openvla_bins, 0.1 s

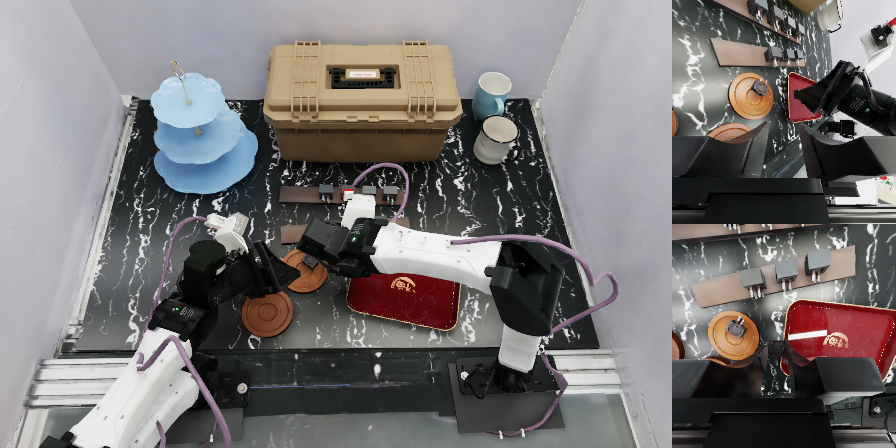R 29 77 947, 5 -10 99, 100 9 -4, 31. L -100 95 891, 63 -33 70, 69 -19 -70, 49. Camera 946, 0 -49 -87

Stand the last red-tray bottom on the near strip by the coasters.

120 120 131 128 127 125 56 128 128 128 128 128 128 138
